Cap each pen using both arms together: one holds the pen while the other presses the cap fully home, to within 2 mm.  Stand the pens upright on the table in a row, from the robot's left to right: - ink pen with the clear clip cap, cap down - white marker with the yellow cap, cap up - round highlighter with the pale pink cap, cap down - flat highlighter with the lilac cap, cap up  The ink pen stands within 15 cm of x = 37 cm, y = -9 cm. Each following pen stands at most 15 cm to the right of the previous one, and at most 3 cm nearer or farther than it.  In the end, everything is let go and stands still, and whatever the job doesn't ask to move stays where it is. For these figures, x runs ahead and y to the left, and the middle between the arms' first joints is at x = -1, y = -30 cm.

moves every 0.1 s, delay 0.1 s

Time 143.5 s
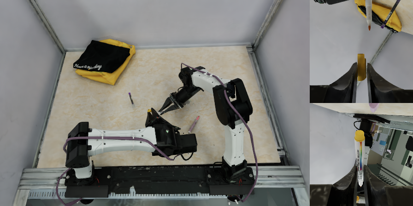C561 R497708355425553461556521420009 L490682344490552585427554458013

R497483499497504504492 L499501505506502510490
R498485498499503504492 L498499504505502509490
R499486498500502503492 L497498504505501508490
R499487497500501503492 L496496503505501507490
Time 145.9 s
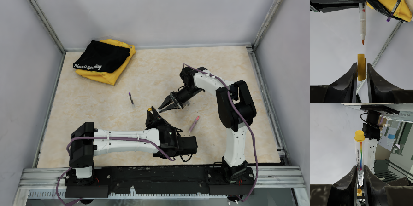C561 R496702355421548463551520416009 L489682346487545589420549464013

R497492500502498500492
R497493498
R498492498
R498493499
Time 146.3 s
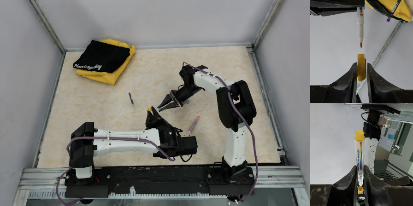C561 R496701355420548463551522417009 L489682346487545589420549464013

R498493499
R498493499
R498493499
R498493499
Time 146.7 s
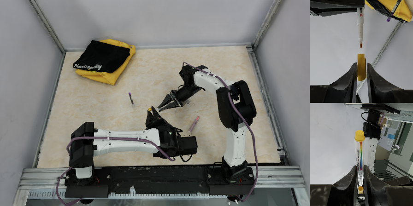C561 R496701355420548463551521417009 L489682346487545589421549464013

R498494499
R499496499
R500498499
hold
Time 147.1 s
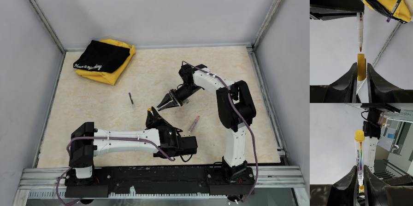C561 R495700355421548463552522417009 L490682346487545588421549463013

hold
hold
hold
hold
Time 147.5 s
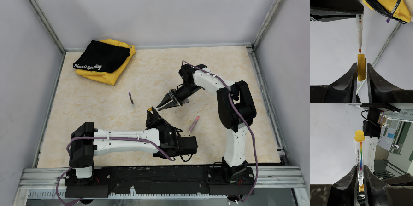C561 R495699355421548463552522417009 L490682346487545588421549463013

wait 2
R500500499
R499499498502500500492
R499497497
R498496497
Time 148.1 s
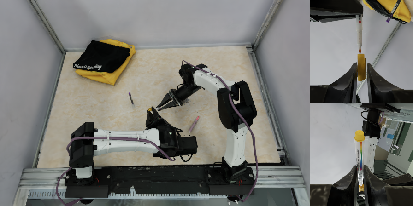C561 R495699355421549463552523418009 L490682346487545588421549463013

R498497496
R498498496
R497496496
R497494495
